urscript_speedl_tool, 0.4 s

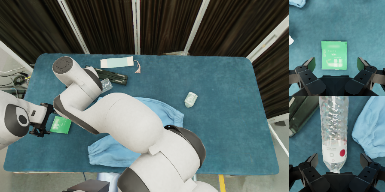R -292 780 318, -8 99 10, 53 13 -84, 85. L -431 758 154, 13 99 -2, -14 0 -99, 85. Camera 865, 1 93 36, 100 -1 0

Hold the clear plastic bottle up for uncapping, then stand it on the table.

speedl(in_tool([0.000, 0.000, 0.079, 0.00, 0.00, 0.00]), a=5) # right
rq_move(0) # right
speedl(in_tool([0.000, 0.000, 0.000, 0.00, 0.00, 0.00]), a=5) # left
rq_move(0) # left
